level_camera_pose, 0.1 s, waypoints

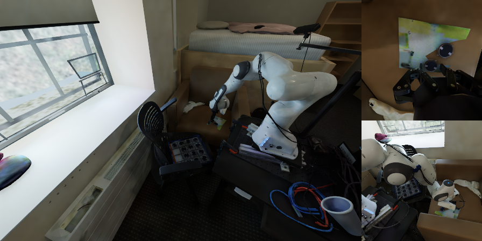R 348 896 1075, -4 100 2, -47 0 -88, 61. Camera 618, 0 65 76, 100 0 0
R587724519496600502453500412061

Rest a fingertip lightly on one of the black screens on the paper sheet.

R587720518497600502453501412061
